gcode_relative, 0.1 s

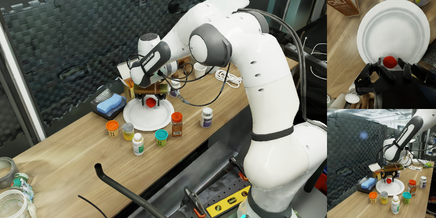R 647 -7 18, -1 1 -100, 60 80 0, 60. Camera -209 529 995, 58 -41 -71, -58 -82 0

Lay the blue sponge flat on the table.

G91 G1 X-0.4 Y0.1 Z13.5 A0.0 B0.0 C0.0 S63.7
